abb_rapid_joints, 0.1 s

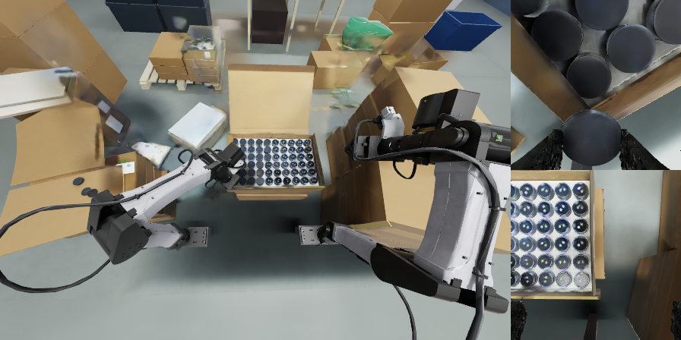R joints -13 78 98 -85 -7 -11, 273 -353 334, 43 3 -90, -1 -100 -4, 94. L joints -41 96 69 -59 1 -5, 233 107 116, 4 -5 -100, -59 -81 2, 39. Camera 57 -1 752, 34 -1 -94, -2 -100 1
T_ROB_R: MoveAbsJ [-13.5,77.9,98.2,-85.4,-6.9,-11.3], vmax, fine, tool0;
T_ROB_R: g_MoveTo 94.0;
T_ROB_L: MoveAbsJ [-40.8,96.4,69.2,-59.0,0.7,-5.3], vmax, fine, tool0;
T_ROB_L: g_MoveTo 38.7;

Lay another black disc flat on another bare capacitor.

T_ROB_L: MoveAbsJ [-46.6,100.2,77.0,-57.4,-1.6,-9.2], vmax, fine, tool0;
T_ROB_L: g_MoveTo 34.9;
